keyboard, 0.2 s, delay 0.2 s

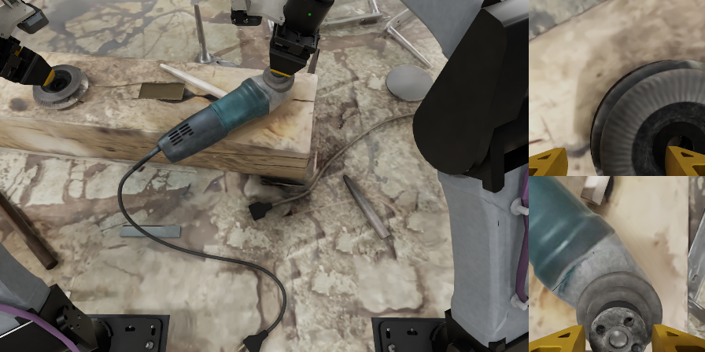R 19 392 393, -33 94 5, 14 -1 99, 30. L -445 450 433, 22 93 31, 83 -1 -55, 48. Camera 638, -2 91 41, 100 2 0

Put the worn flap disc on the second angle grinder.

R> a1 f1 w1 e8 j1 x30 L> a1 r7 w1
